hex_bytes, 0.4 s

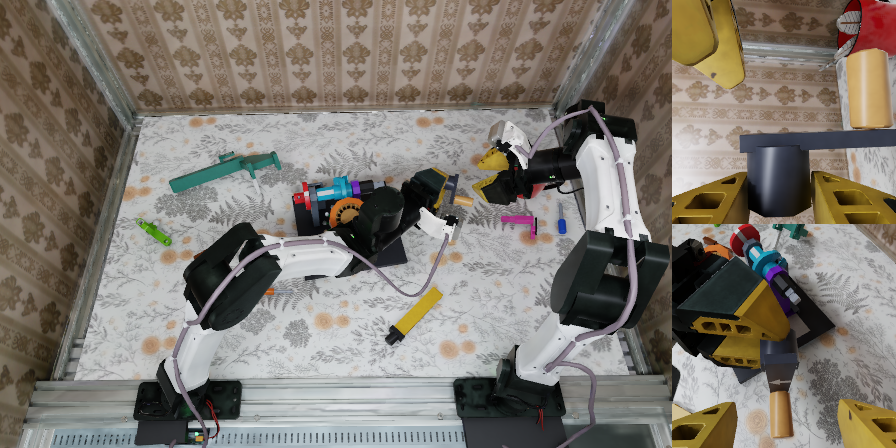R 252 721 513, -78 58 25, 34 6 94, 50. L 186 757 524, 74 7 67, 1 99 -12, 28. Camera 965, -2 87 50, 100 2 0

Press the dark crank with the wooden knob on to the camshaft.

8008008008008008007768057FC7FF80480E7F1FFF
